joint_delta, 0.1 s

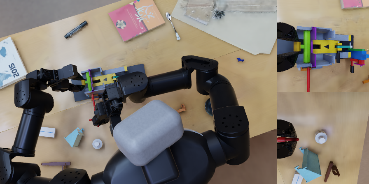R joints -50 -18 83 -106 29 -3 70, 224 161 106, -20 44 -88, 15 90 42, 7. L joints -31 47 -39 -100 -6 23 -79, 420 168 103, -9 -50 -86, -99 16 1, 24. Camera 96 24 1403, 15 -6 -99, -35 -94 0

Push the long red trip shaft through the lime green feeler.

R494512507513500504502493 L500500500500500500500476
